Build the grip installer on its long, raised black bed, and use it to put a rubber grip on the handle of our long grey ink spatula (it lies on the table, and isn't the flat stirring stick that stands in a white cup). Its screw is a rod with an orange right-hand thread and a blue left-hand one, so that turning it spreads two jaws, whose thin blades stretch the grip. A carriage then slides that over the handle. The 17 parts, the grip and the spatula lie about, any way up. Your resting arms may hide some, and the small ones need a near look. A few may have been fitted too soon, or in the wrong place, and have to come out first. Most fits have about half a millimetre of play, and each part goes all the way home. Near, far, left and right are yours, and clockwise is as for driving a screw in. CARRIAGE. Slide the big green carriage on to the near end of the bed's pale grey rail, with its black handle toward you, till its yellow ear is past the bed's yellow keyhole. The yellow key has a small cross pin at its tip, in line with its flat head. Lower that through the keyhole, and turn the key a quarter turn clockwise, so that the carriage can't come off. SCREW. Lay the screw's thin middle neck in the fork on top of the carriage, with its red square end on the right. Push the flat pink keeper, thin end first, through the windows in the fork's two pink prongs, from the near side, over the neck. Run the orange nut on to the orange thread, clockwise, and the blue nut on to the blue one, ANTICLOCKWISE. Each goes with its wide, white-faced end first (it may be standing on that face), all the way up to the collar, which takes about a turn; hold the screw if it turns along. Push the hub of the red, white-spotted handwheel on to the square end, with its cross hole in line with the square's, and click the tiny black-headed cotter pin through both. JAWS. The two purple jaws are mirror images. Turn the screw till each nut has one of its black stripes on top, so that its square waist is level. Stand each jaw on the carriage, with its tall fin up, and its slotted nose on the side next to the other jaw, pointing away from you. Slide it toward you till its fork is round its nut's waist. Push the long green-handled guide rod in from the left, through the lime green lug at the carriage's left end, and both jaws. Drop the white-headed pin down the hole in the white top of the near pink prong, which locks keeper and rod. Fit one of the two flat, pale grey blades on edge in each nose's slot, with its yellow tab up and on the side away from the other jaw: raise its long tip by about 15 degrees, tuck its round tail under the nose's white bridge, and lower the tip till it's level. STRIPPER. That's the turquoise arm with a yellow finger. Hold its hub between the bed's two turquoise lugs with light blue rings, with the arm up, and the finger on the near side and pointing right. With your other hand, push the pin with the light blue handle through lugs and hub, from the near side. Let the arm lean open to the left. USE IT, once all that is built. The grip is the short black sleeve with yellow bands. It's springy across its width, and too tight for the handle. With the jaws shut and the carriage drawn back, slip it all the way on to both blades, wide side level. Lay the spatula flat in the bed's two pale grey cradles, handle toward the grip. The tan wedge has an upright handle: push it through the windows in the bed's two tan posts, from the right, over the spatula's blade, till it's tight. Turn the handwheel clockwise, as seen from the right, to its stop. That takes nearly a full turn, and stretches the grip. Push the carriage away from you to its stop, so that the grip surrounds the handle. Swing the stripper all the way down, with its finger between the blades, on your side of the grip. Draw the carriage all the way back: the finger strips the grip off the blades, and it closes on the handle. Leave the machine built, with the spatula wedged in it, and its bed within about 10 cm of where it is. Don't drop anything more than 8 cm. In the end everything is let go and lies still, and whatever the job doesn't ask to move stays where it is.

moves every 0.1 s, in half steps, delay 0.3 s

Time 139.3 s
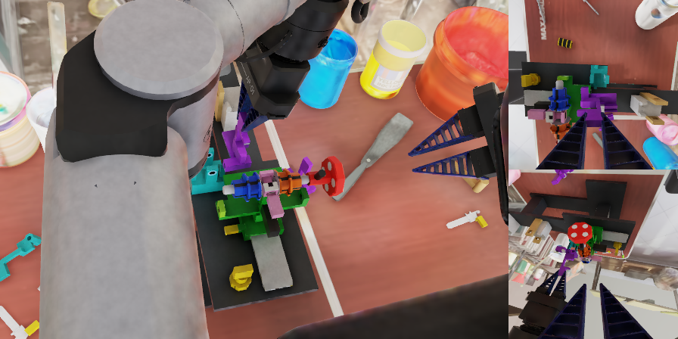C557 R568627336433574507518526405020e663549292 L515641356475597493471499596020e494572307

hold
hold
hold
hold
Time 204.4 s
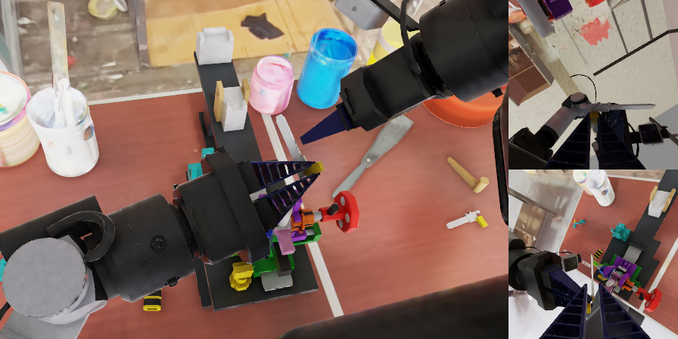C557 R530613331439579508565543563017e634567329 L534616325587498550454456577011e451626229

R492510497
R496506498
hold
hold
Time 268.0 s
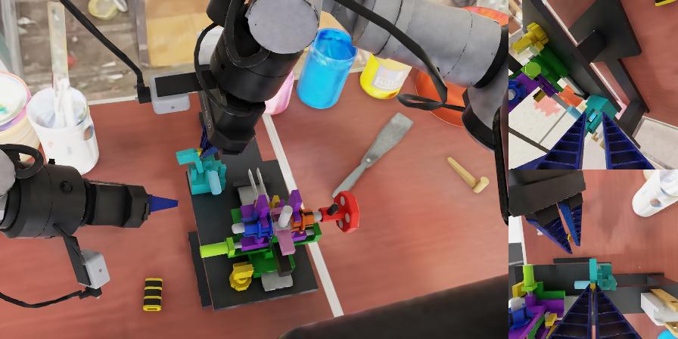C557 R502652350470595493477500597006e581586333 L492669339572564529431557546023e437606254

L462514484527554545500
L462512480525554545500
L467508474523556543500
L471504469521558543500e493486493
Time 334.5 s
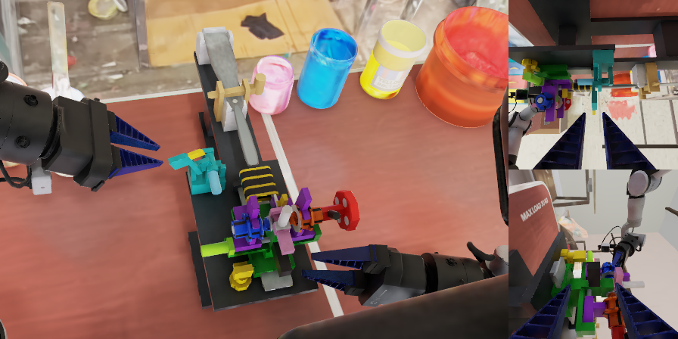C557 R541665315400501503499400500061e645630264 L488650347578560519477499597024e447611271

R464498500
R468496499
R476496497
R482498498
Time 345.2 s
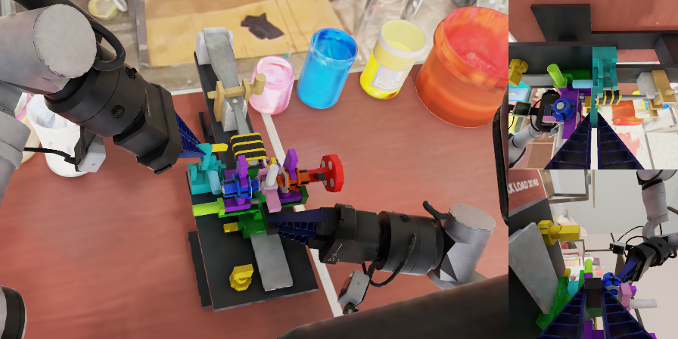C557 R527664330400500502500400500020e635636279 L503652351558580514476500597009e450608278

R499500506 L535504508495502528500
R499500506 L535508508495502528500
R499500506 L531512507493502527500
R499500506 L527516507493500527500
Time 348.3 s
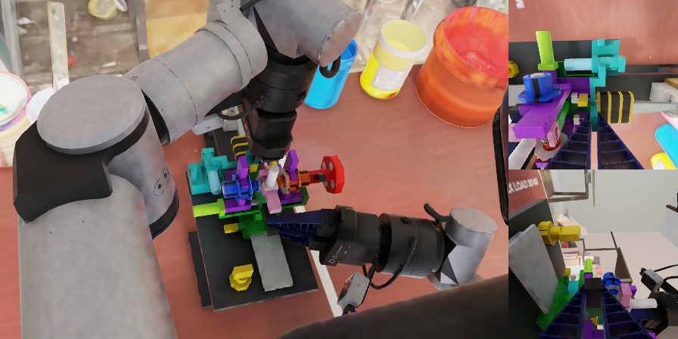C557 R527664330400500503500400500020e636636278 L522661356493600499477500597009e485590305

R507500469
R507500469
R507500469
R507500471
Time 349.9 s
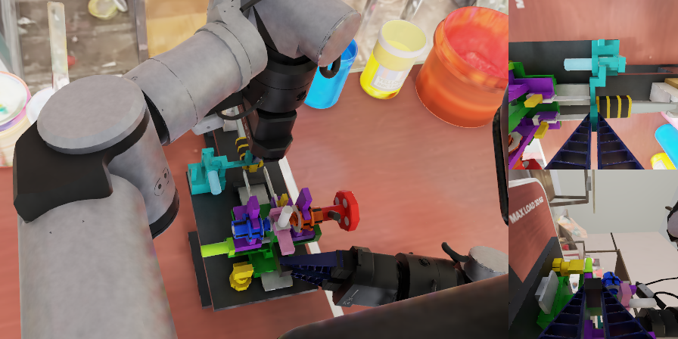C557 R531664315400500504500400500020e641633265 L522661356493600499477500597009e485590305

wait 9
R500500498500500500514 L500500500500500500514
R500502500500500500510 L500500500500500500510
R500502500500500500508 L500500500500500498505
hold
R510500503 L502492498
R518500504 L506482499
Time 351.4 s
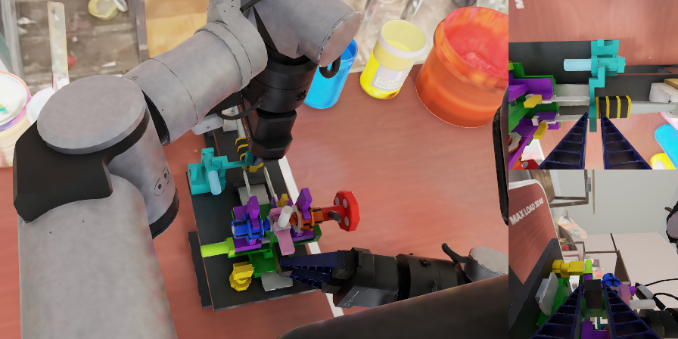C557 R531664314400500503500400500029e641633265 L522661356492600499477499597019e485590305

R536500504 L504464500e499464506
R550500503 L504450502e499454506
R569486514503502490500 L473446489498490486500
R582470525506502483500 L449452468494482467500
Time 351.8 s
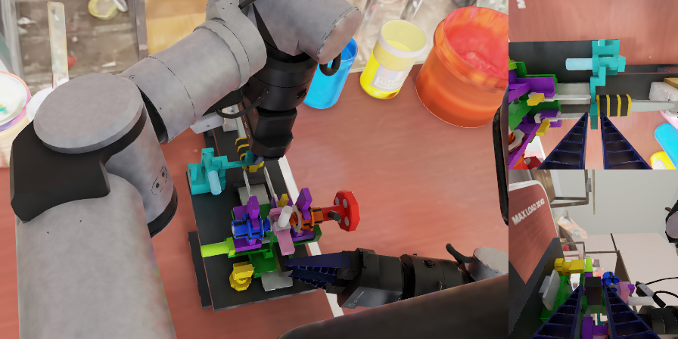C557 R534664314400500503500400500029e643632264 L522659355493600498477500597019e483589305

R597446535509500477500 L415456452491472451500
R606438540509500473500 L410458440489468438500
R598438539511500473500 L398458439489464436500
R589444534509498475500 L402458439489464438500
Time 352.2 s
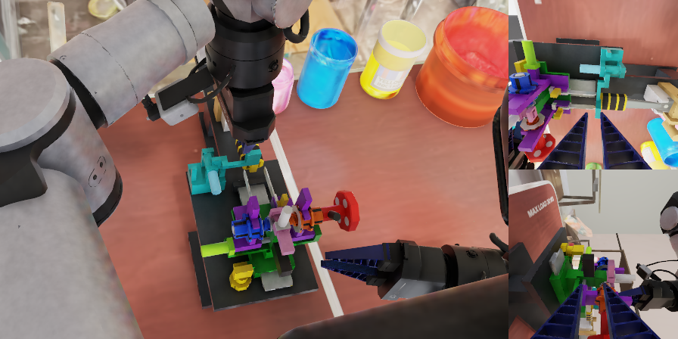C557 R549660317400509503491400498029e653622264 L515648351511599495468508595019e469584300

R573456528508500481500 L407460446488466444500e417512390
R560464525508500485500 L415466452490468449500
R540476517503500488500 L430472462492474459500
R527482513503500492500 L441480469492478467500
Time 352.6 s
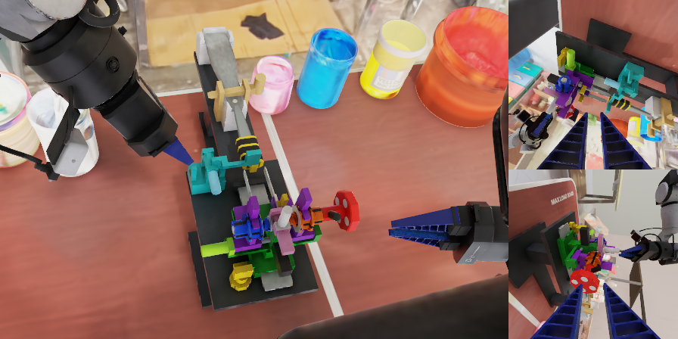C557 R569649324404527503473404491029e668602267 L496638338555583495456534583019e443590278

R513490506 L460484478494486477500
R504496504 L469492485496490485500
L489494493499496492500
L494500497
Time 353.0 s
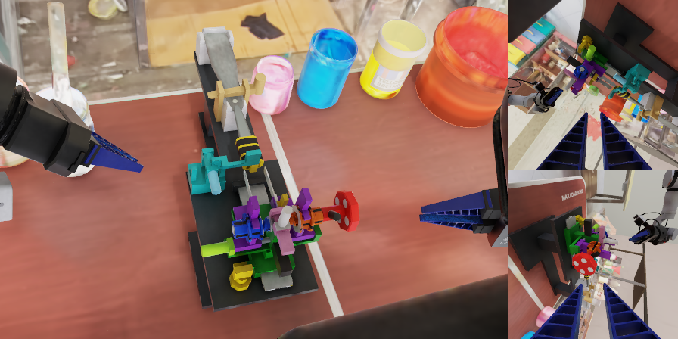C557 R577644326406534504466407488029e671593267 L483633331577564502455552573019e435591264

hold
hold
hold
hold
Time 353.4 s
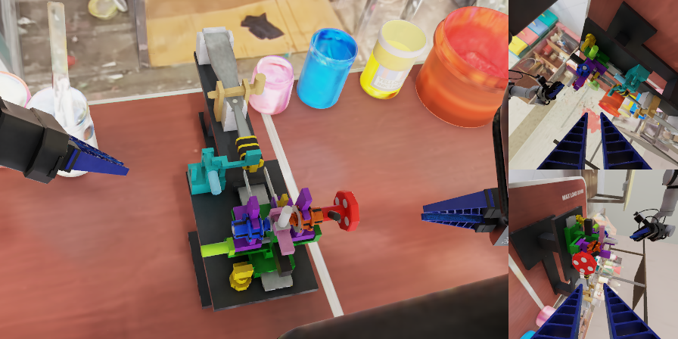C557 R577644327406534504466407488029e671592267 L480632329580560504455555570019e434592261

hold
hold
hold
hold
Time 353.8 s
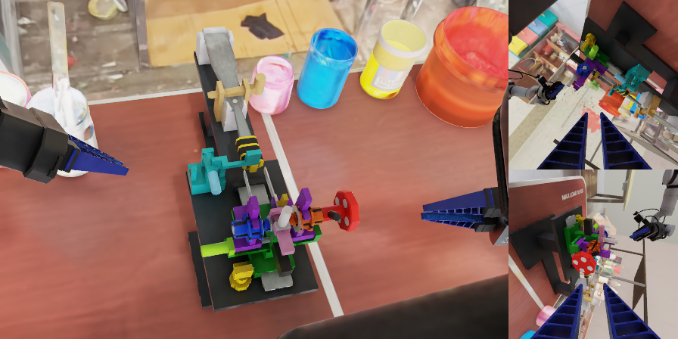C557 R577644327406534504466407488029e671592267 L480632329580560504455555571019e434592261

hold
hold
hold
hold
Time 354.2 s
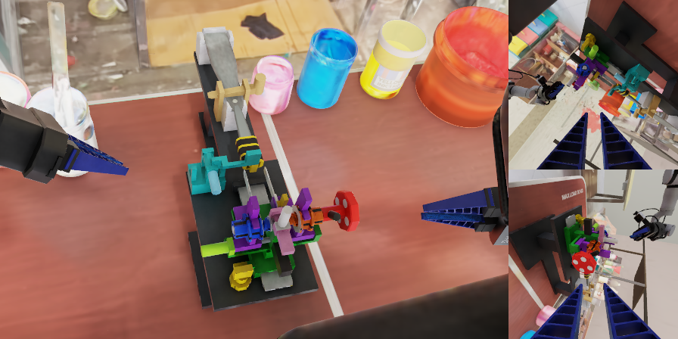C557 R577644327406534504466407488029e671592267 L480632329580560504455555571019e434592261

hold
hold
hold
hold
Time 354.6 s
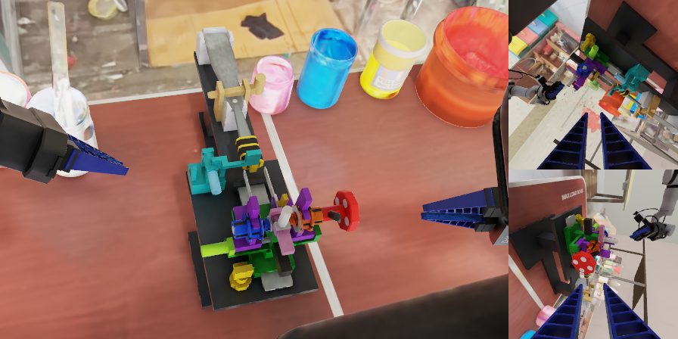C557 R577644327406534504466407488029e671592267 L480632329580560504455555571019e434592261

done
